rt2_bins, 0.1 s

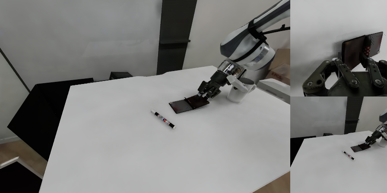R 637 -86 28, 6 49 -87, 11 86 49, 50. Camera 284 389 427, 73 -30 -61, -37 -93 2

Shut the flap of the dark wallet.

0 128 130 132 126 129 128 111
